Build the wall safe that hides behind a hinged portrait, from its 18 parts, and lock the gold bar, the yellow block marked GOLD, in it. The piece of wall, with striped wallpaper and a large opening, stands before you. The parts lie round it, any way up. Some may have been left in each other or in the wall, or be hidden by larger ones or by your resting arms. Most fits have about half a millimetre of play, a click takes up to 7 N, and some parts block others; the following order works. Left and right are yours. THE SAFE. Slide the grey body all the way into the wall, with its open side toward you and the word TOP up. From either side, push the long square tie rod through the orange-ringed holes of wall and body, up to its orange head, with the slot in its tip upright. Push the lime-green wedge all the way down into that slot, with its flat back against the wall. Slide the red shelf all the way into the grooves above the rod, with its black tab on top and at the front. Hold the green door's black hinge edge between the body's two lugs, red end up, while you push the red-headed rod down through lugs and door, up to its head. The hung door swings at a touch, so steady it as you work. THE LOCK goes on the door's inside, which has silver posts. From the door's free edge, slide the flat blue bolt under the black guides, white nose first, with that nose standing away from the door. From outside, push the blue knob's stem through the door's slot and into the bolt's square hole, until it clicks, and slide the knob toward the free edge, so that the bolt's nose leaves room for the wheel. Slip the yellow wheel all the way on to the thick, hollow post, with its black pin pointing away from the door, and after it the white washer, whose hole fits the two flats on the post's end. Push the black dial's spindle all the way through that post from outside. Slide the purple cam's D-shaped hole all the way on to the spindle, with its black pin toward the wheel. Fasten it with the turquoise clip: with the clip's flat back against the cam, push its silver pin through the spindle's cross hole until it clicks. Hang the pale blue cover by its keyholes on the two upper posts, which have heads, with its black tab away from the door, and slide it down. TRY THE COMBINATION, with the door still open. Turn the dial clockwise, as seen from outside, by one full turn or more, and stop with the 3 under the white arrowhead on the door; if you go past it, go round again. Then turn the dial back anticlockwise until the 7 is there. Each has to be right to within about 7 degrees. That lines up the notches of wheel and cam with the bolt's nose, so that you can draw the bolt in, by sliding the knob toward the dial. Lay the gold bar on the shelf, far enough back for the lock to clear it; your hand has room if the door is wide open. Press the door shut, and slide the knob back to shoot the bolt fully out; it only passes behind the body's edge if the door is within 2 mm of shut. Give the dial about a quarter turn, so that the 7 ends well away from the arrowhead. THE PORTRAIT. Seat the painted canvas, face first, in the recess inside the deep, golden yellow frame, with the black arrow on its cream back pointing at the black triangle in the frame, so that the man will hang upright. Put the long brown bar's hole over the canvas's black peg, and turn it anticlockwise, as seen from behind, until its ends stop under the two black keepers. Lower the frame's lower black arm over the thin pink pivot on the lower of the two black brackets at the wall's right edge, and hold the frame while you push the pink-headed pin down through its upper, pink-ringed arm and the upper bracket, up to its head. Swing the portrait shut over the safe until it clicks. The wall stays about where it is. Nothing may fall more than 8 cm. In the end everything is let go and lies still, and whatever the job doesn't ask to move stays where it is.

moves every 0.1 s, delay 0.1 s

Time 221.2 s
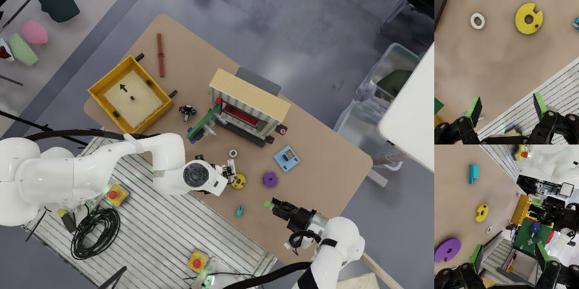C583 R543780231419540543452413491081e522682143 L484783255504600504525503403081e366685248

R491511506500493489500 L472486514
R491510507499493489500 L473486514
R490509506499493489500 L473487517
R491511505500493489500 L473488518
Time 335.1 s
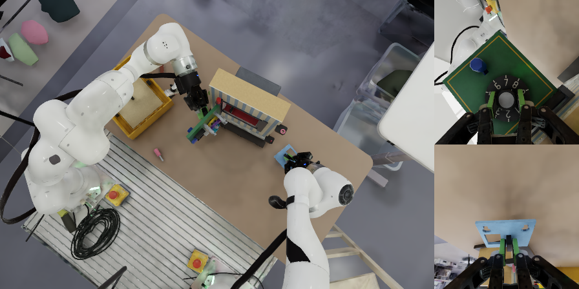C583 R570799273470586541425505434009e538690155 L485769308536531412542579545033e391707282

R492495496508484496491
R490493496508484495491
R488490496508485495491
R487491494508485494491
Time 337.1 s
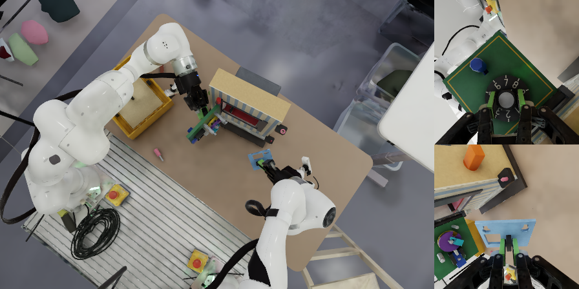C583 R539781265453572551538568437009e505681146 L485769308536531412542579545033e391707282

R486491503511487493491
R485491503511487493491
R486492503511487493491e488501499
R487491504511487493491
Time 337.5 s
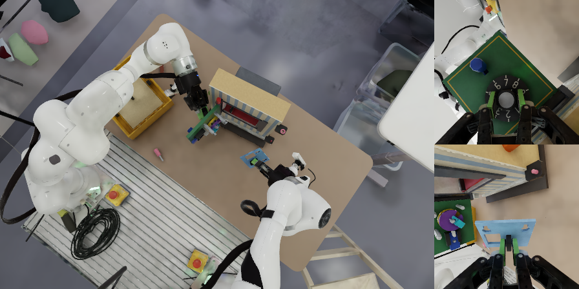C583 R533777267450569552557572459009e501681146 L485769308536531412542579545033e391707282

R488492505511488493491
R488493506512488493491
R488493507512487492491
R488493507512487492491
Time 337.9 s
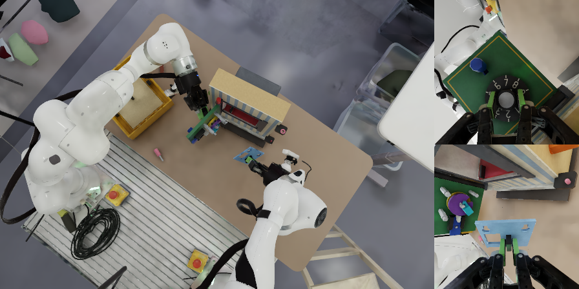C583 R528774269448566554569570481009e498681145 L485769308536531412542579545033e391707282

R489492509512488493491
R490492509512488493491
R490494510512488493491
R490494511512488493491
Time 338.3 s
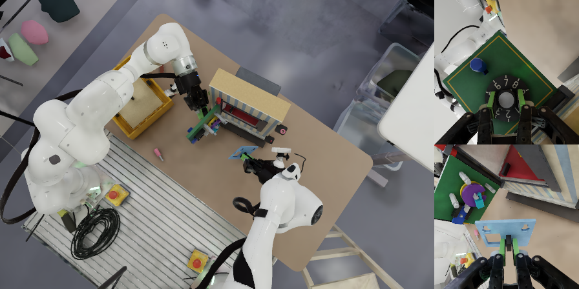C583 R523771272445563555579561510009e498681145 L485769308536531412542579545033e391707282

R491495512513489493491
R492494512513489492491
R492495512513489492491
R492495513512489492491
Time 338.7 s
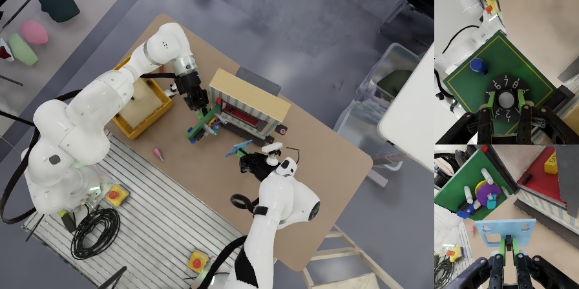C583 R519769276442559557581547535009e501681146 L485769308536531412542579545033e391707282

R492496513513490492491
R492496513513490492491
R492497512513490492491
R493497513513489492491
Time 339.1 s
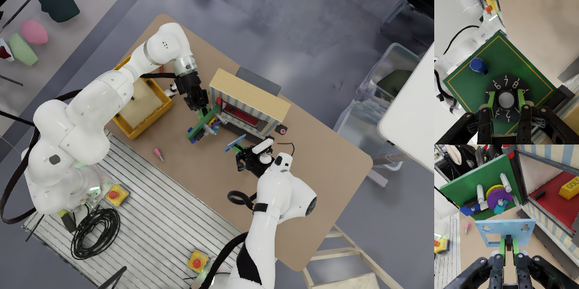C583 R515768281440555558579527556009e504681147 L485769308536531412542579545033e391707282

R493497513514490492491
R493497513514490492491
R491497513509494495491
R492498512504498498491
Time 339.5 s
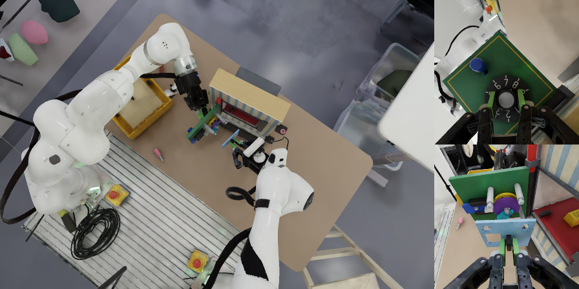C583 R512767285437551559571506570009e509681149 L485769308536531412542579545033e391707282

R494499510502499499491
R494499508501499499491
R496499508502499499491
R496499507502499499491
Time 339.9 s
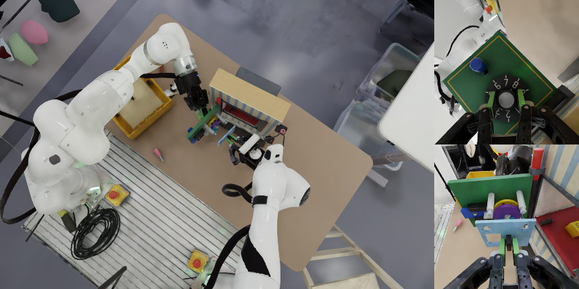C583 R509766289437550559570503572009e512682150 L485769308536531412542579545033e391707282

R496499506501499499491
R496498507501499499491
R497499505
R499501503
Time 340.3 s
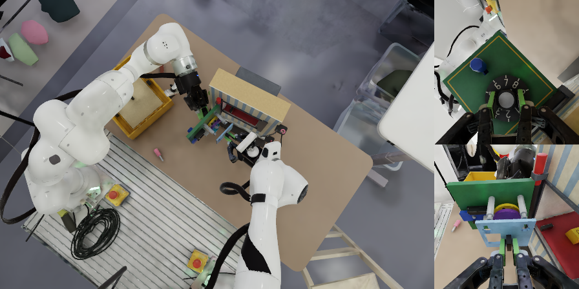C583 R507766290437550559568500573009e514682151 L485769308536531412542579545033e391707282

hold
hold
hold
hold
hold
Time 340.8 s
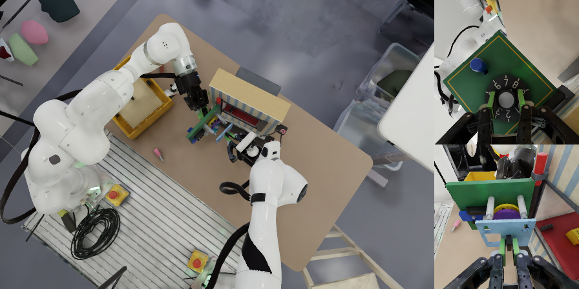C583 R507766291437550559568500573009e514682151 L485769308536531412542579545033e391707282

hold
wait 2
R497500503
R495500506
R494500507
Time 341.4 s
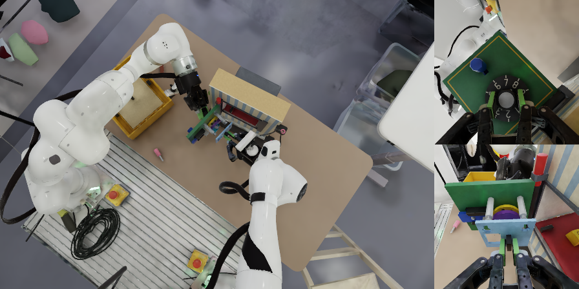C583 R506766292437550559568500573009e515682151 L485769308536531412542579545033e391707282

R496500505
R497500503
R497500502
R497500502
